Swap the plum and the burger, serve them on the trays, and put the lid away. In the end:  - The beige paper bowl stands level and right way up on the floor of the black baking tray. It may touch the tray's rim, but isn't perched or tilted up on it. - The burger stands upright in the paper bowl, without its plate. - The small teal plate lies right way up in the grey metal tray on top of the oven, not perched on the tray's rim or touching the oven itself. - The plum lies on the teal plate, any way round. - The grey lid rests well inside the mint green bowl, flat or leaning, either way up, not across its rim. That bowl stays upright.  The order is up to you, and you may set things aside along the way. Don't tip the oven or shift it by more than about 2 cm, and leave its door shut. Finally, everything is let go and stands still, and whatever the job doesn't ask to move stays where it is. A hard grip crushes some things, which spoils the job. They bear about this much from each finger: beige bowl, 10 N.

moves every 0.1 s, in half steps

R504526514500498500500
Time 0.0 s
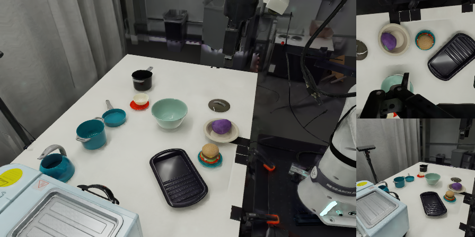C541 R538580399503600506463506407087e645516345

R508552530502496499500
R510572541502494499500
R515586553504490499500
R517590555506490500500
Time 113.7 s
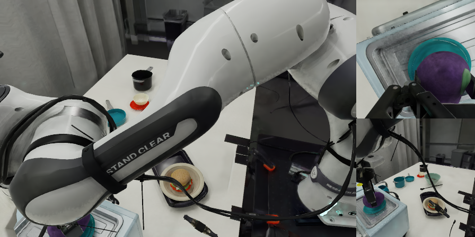C541 R442637311501600501427500568060e556542334

R492506498
R494500498
R496496499
R499494498500500500529
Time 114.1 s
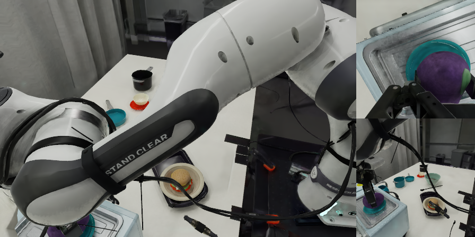C541 R441638311500600501426500568060e556542334

R499496498500500500529
R501498498500500500529
R501500498500500500522
R502500499501500498513
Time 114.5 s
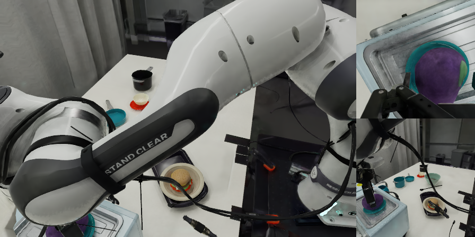C541 R441637311500600500426500568086e556542334

hold
hold
hold
hold
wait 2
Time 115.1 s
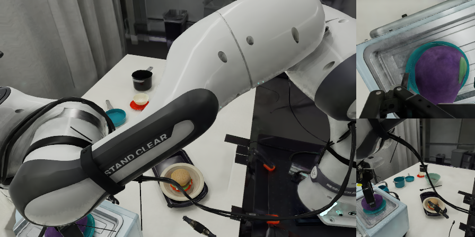C541 R441637311500600500426500568088e556543334

hold
hold
hold
hold
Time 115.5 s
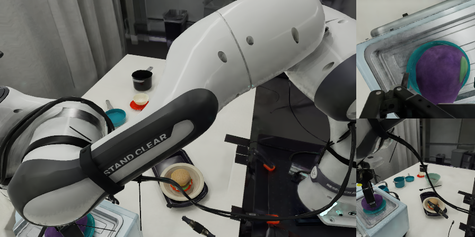C541 R441637311501600501426500567088e556543334

hold
hold
R500470500
R500440500
R499404502
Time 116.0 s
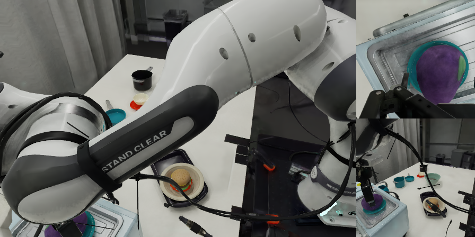C541 R441635310501600501426500567088e556543334

R501376504
R505370506
R506374508
R506416508
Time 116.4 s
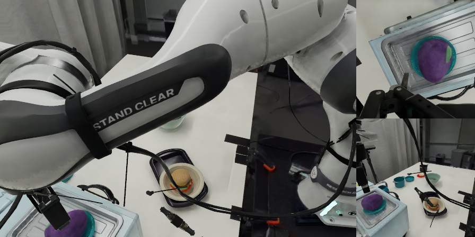C541 R441616309501600500426501567088e557540335

R503456509
R501488511
R501502511
R500502513
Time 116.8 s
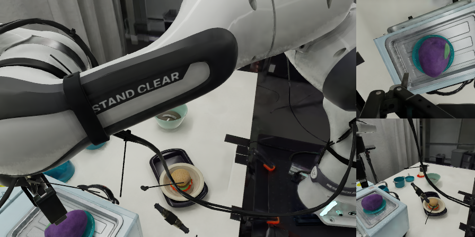C541 R441612309501600500425501567088e558539335

R500502513
R499502510
R500502508
R500502506
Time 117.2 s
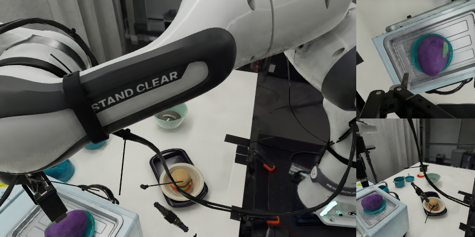C541 R441612310501600500426501567088e558540335

R501500504
hold
hold
hold
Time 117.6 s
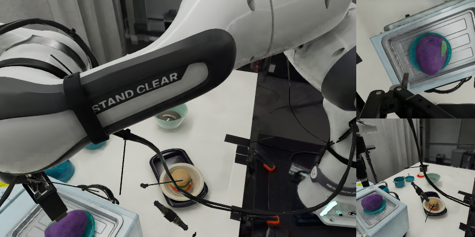C541 R441612311501600501426500568088e558540335

hold
hold
hold
hold
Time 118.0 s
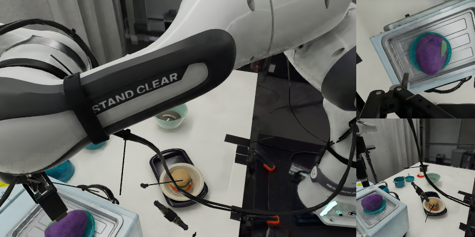C541 R441612311501600501426500568088e558540335

hold
hold
hold
hold
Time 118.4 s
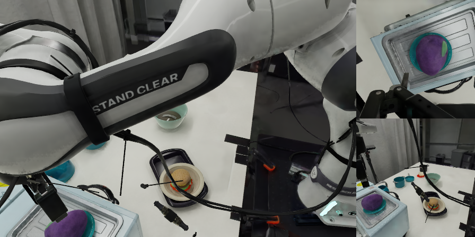C541 R441612311501600501426500568088e558540335

hold
hold
hold
hold
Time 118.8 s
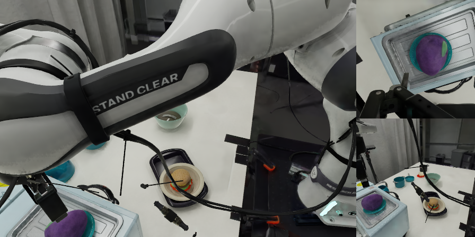C541 R441612311501600501426500568088e558540335

done
